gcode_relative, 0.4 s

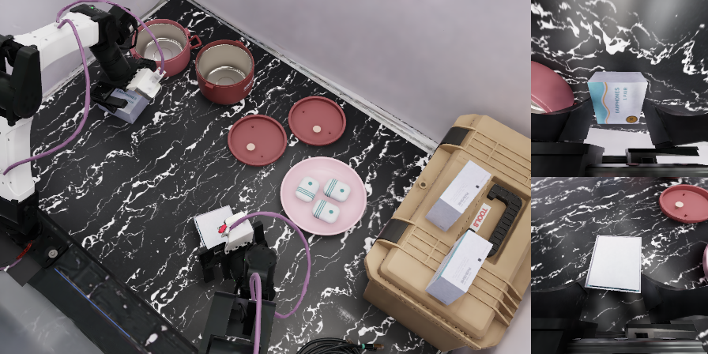R 252 -58 23, 35 87 -36, 92 -39 -5, 91. L 384 383 40, 5 -30 -95, -98 -20 1, 91. Camera -17 -356 1131, 37 27 -89, 63 -77 3

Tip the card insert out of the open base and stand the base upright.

T1 G91 G1 X-0.9 Y0.8 Z0.1 A0.0 B0.0 C0.2 S75.5
T2 G91 G1 X0.1 Y1.0 Z42.4 A0.0 B0.0 C0.0 S92.2
